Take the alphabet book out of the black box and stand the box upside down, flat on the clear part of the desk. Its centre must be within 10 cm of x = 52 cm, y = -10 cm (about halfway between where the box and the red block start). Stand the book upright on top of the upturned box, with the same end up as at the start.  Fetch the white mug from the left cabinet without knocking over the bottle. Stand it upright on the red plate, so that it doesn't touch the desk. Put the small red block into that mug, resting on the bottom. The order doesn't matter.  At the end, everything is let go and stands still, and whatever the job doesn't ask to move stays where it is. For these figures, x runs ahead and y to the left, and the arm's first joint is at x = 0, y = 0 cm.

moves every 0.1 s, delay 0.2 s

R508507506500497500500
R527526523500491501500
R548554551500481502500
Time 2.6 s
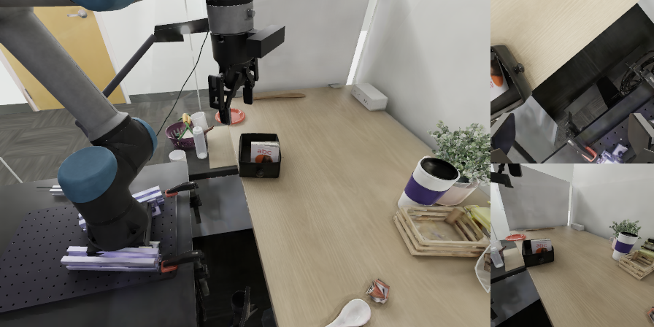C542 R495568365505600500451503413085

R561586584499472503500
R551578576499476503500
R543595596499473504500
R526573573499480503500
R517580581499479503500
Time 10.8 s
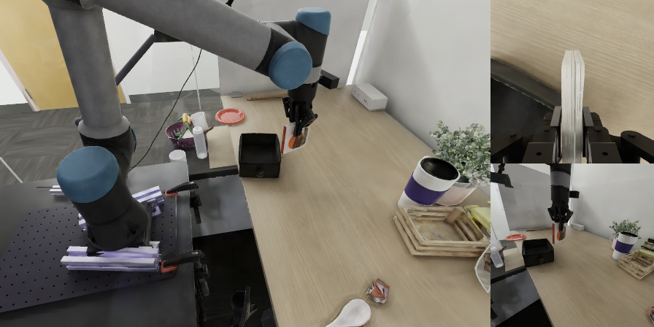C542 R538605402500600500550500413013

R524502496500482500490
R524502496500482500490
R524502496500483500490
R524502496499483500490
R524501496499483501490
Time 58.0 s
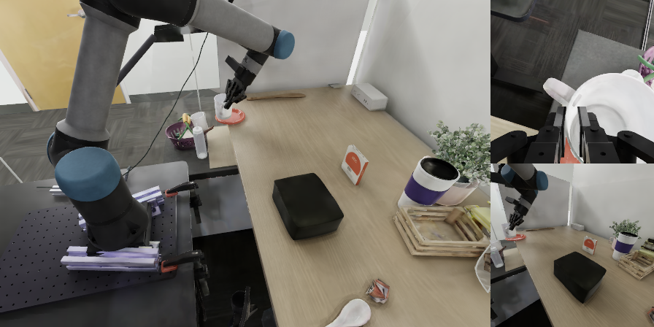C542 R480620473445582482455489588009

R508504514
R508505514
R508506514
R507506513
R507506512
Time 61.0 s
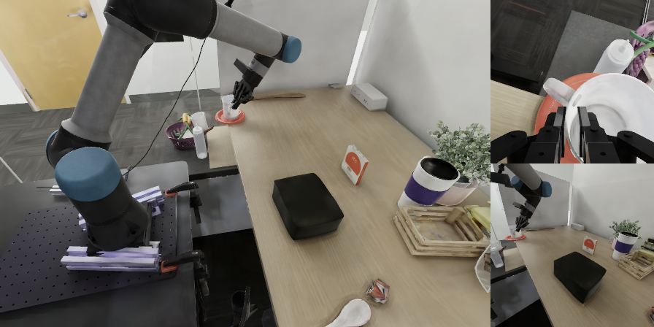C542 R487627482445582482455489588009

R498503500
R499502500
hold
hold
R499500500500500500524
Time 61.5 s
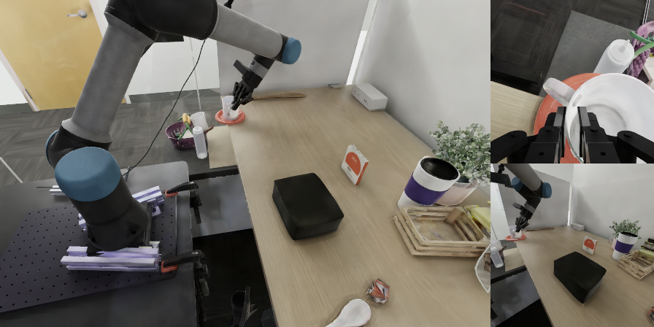C542 R486628482445582482455489588009

R499500500500500500524
R499500500500500500524
R499499500500499500524
R500499500500499500519
hold
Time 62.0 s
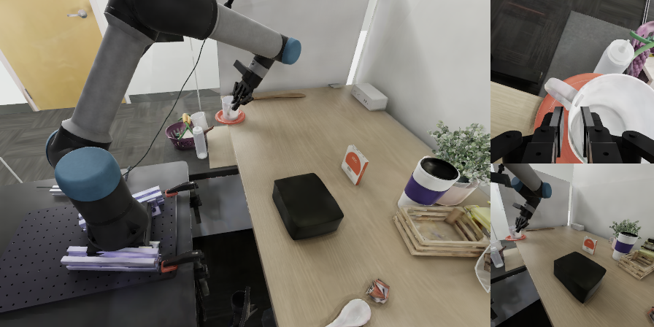C542 R486628483445582482455489588030

R503493500
R506488501
R509483502
R511479503
R511480503
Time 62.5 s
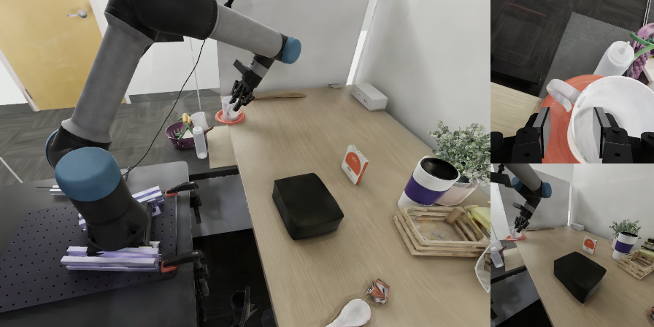C542 R486627483445581482454489588033

R509483502
R507485501
R506484501500501500515
R506482501500501500515
R505484500500501500515
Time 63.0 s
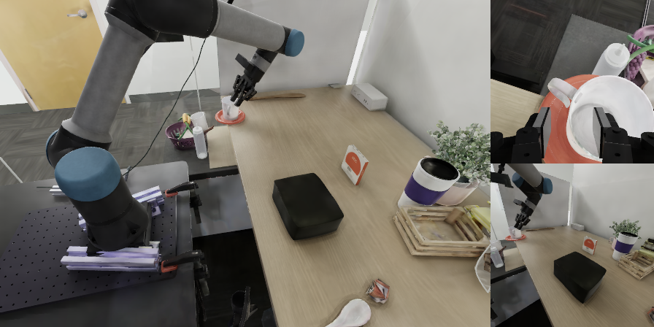C542 R488622483445581482454489588033

R504488500500501500515
R504491500500500500507
R503493500
R503494500
R503496500
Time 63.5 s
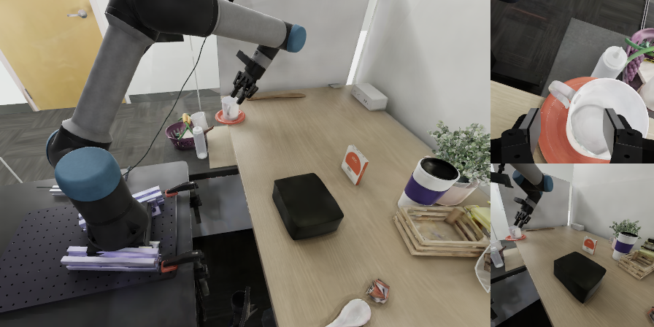C542 R489619484444581481454489588048

R503497500
R502498500
R501499500
hold
hold
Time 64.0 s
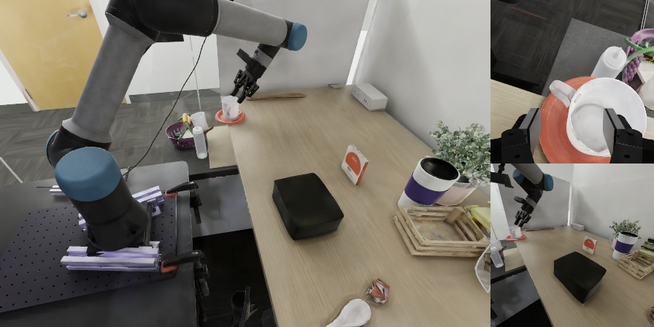C542 R490618484445581481454489588048

hold
R506500497500501499500
R523502487501504498500
R548505472502508495500
R578508451503514493500
R607511427503519489500
R590510436503516491500
R606511414503520489500
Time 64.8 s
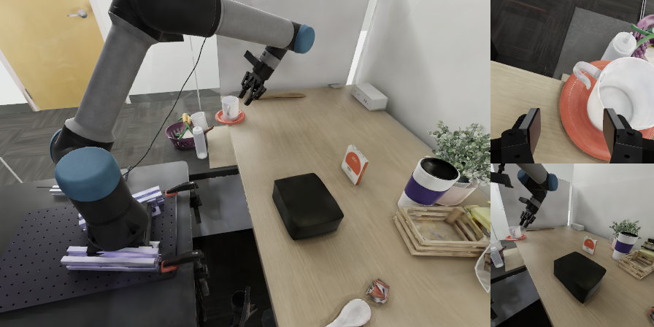C542 R503619476447584487461489591048

R578508433502515492500
R597510405501520489500
R573508424501515491500
R592509390500521488500
R569507412500516491500
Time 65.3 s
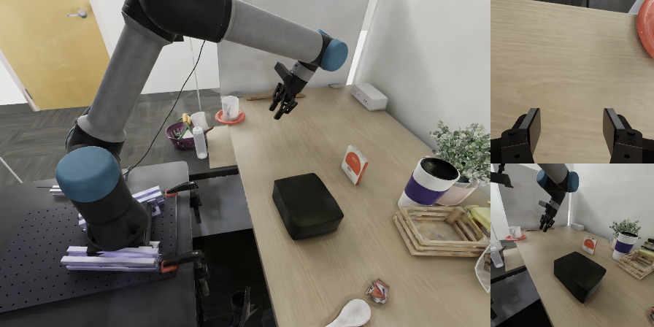C542 R532622452455589499478490597048

R585509376499522488500
R563507401499517491500
R574508364498523487500
R554506393498518490500
R560506356497523487500
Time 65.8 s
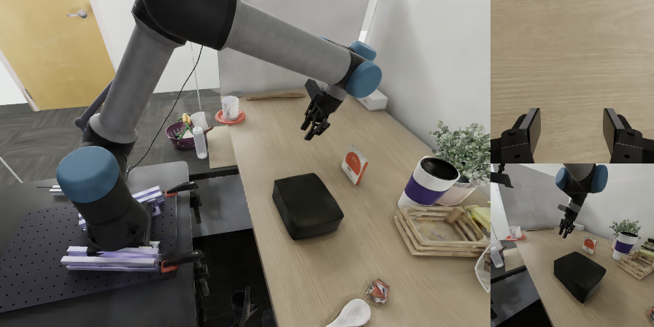C542 R556624421466594506496492600048

R543504387497518491500
R544504352496523488500
R530503385496518491500
R527503354495522489500
R517503387496517492500
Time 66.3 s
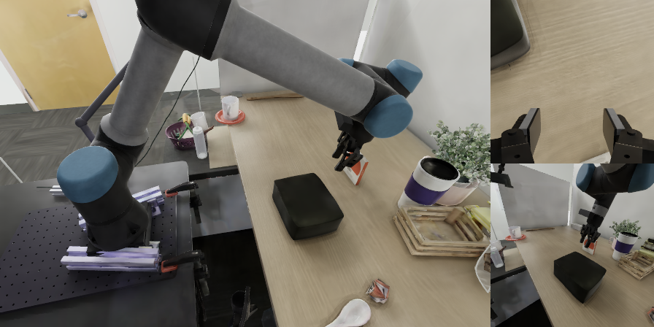C542 R572625382480597509517494598048

R512502361494521490500
R506502394495516493500
R500501373494519492500
R493500364493521492500
R492500390494517493500
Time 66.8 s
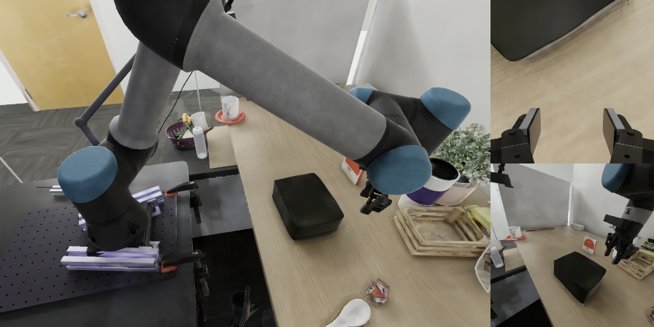C542 R577626345491599507536497593048

R486500390494517494500
R484500405494515495500
R484500423495512496500
R488500447497508497500
R492501468498505498500
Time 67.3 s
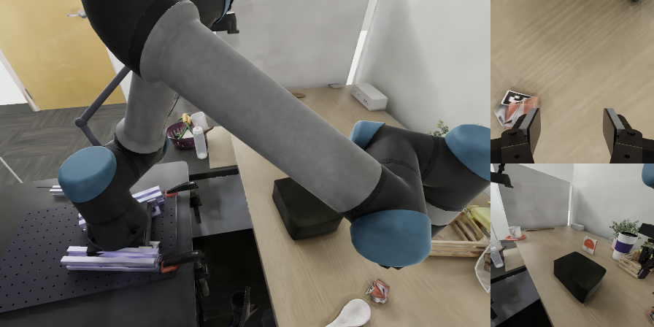C542 R574625311498600502552500586048

R495501484
R497501493
R498501497
R498501499
hold
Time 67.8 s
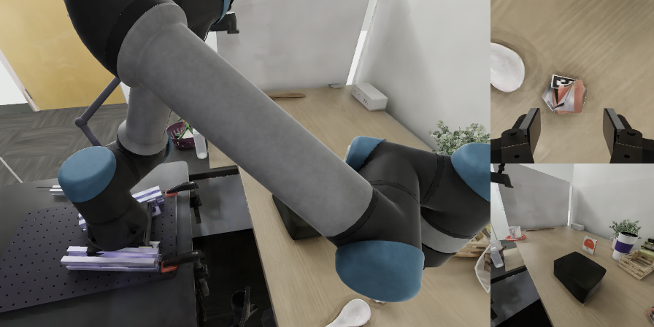C542 R572625303500600500555500583048

hold
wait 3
R502512500500501500500
R503533499500503500500
R503545498500504500500
R503541499500504500500
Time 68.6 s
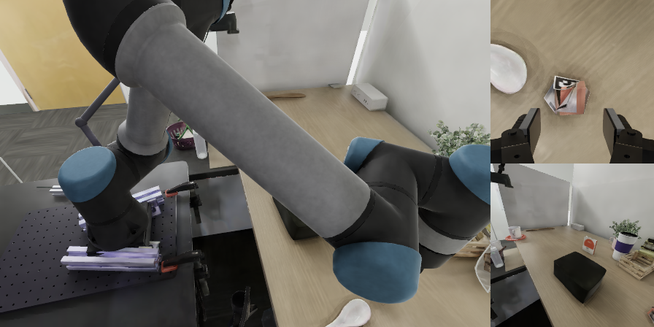C542 R572626303500600500556500583048

R501530499
R501519500
R500511500
R500507500
R500505500
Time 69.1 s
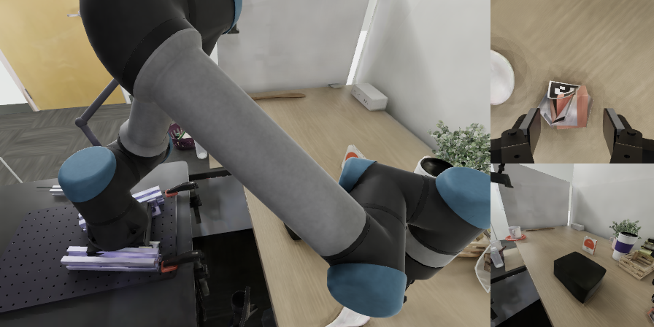C542 R573635303501600499558500581048

R500504500
R500503500
R500501500
hold
hold
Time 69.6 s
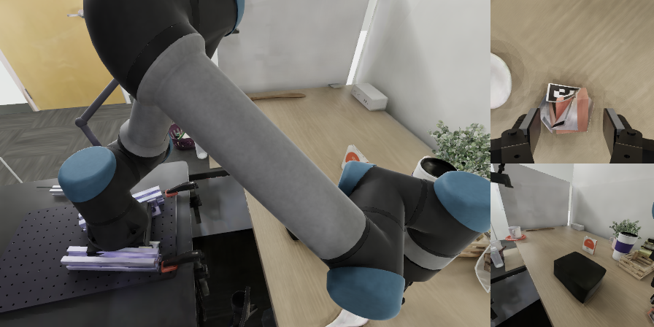C542 R573637303500600500559500581048

hold
hold
R500498500500500500460
R500498500500500500460
R500498500500500500460
hold
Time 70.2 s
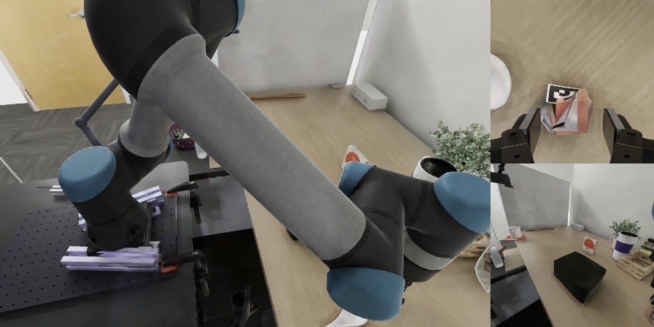C542 R573637303500600500559500581048

R500498500500500500461
R500498500500500500476
R500499500500500500476
R500499500500500500476
hold
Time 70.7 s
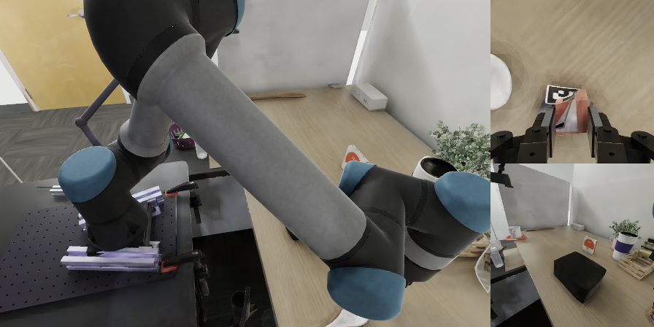C542 R573636303500600500559500581024

hold
R501492500
R501478500
R500471500
R500474500
R500482500
R500490500
R500495500
R500498500
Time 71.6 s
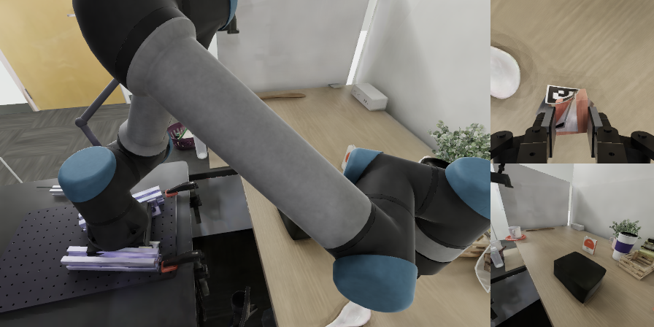C542 R573630303500600500559500581024

hold
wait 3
R502500507500497500490
R506497528500491499490
R511494559501482498490
R515490599501470497490
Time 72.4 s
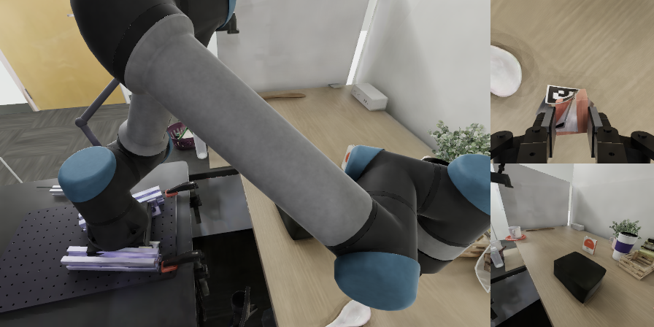C542 R573629303500600500558500582024

R515486640502459497490
R511488621502464497490
R503485649502456497490
R499489613502467498490
R488486646502457497490
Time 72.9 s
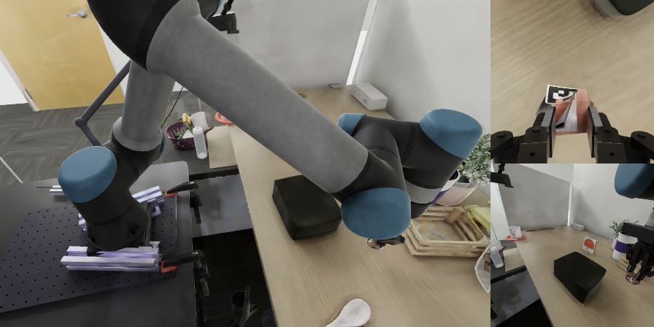C542 R577625335503600502528498596023

R488490613501467497490
R472486650502455496490
R475489617502464497490
R456485653503452496490
R462489619502463497490
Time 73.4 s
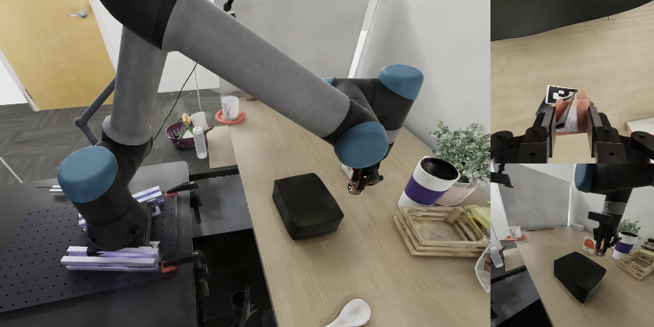C542 R574621374505600505488496599023

R438485652503451496490
R448489617502462497490
R422485645503451496490
R436488610502462497490
R409485633503451496490
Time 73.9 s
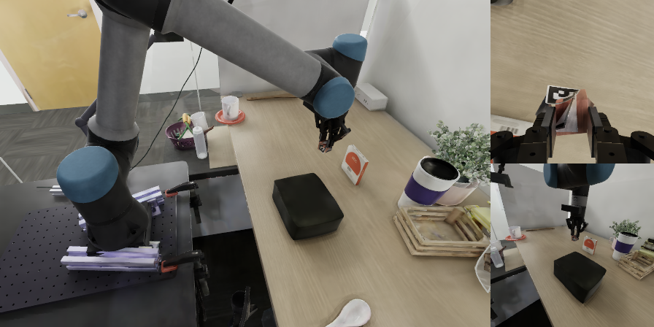C542 R560617414505599510446495584023

R427489600502462497490
R400486618503453496490
R421490588503464497490
R396487600503457497490
R419491574503467498490
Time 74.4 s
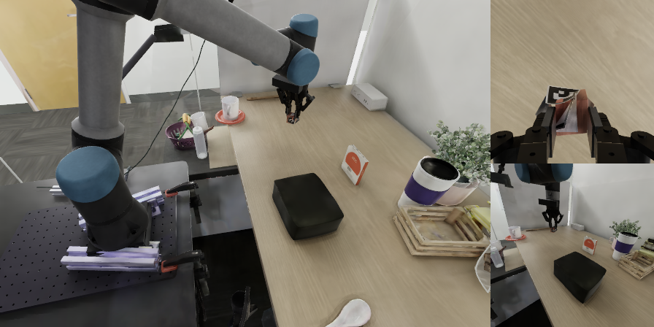C542 R536612449504599514415496552023

R398488582503461497490
R386488581504457497490
R406490564503465497490
R403491559503465497490
R413492548503470498490
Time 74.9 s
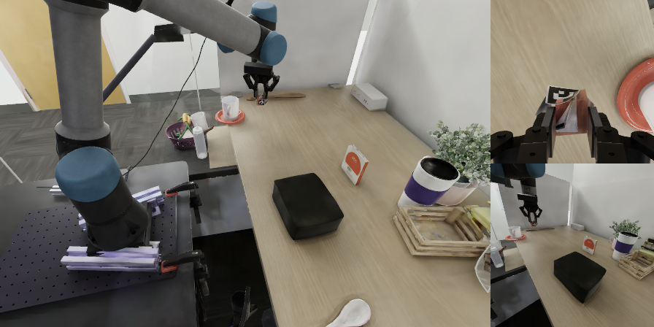C542 R507608474500598518401498514023

R428494537502476498490
R449496525502483499490
R468498515501489499490
R482500508501494500490
R490501504500497500490
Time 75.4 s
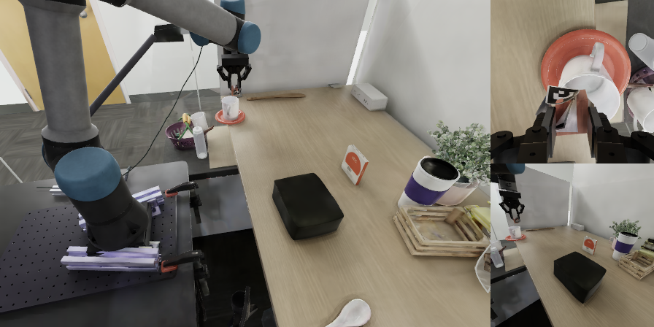C542 R486606486498598521401500488023

R494501502
R496502501
R497502500
R498502500
hold
